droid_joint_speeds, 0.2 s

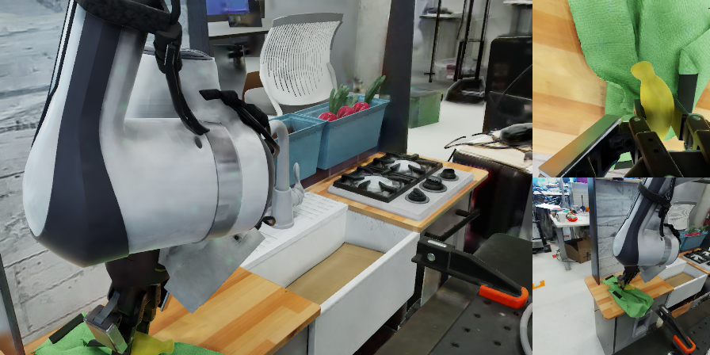R joints 5 57 6 -111 20 182 -32, 600 92 54, 22 9 -97, -34 94 1, 25. Camera 177 315 445, 63 -68 -38, -73 -68 0

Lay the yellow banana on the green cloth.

[0.02, 0.07, -0.01, 0.05, 0.00, 0.04, 0.01, 0.46]
